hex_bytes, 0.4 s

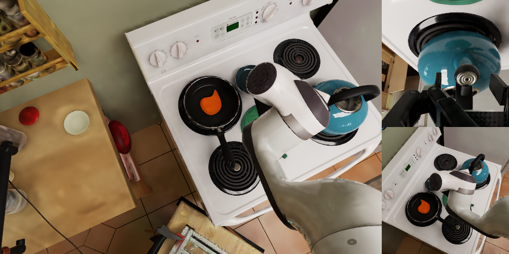R 375 643 240, 69 72 10, -15 1 99, 62. Camera 791, 0 97 26, 100 0 0

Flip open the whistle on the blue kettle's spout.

7F98018B48008008004A4
